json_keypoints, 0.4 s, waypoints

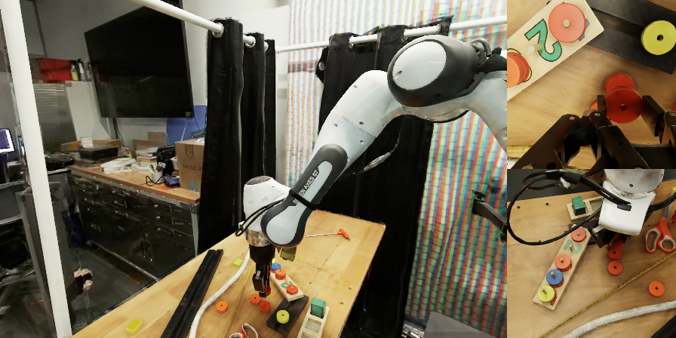R 577 28 69, -2 -4 -100, -50 87 -3, 35. Camera 138 476 597, 70 -67 -24, -69 -72 -3
{"arm": {"points": [579.3, 33.1, 188.7, 590.9, 3.6, 69.6, 563.4, 51.7, 68.0]}}

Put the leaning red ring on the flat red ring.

{"arm": {"points": [573.7, 31.0, 193.1, 577.6, 21.2, 73.2, 567.5, 38.5, 73.1]}}
